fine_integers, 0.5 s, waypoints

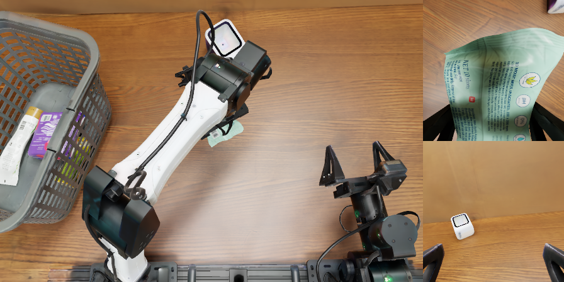R 242 -226 213, 99 12 3, 12 -98 -16, 101. L 331 57 191, 23 14 -96, 51 -86 0, 69. Camera 19 47 907, 34 2 -94, -1 -100 -3
24154,-22551,21319,-20637,351,-20977,10091,33079,5680,19129,-29351,-8002,-4045,6910

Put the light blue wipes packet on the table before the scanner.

24153,-22553,21330,-20620,360,-20986,10091,33885,-6800,9226,-30035,-6000,-2148,6436
